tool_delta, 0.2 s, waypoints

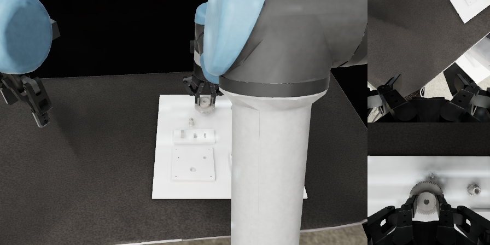R 64 657 733, 0 100 9, 100 0 0, 31. L -279 406 424, -2 100 1, 80 2 -60, 85. Camera 717, 0 72 70, 100 0 0

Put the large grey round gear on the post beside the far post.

R500500505500499500469 L500500500
